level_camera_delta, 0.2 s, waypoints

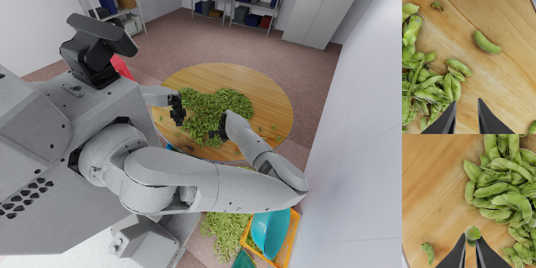R 147 840 569, 0 100 -1, -19 1 98, 11. L -146 825 709, -1 100 0, -98 -1 -17, 23. Camera 906, 0 80 59, 100 0 0

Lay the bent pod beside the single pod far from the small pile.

R530499492501499500499 L527498483500498499501
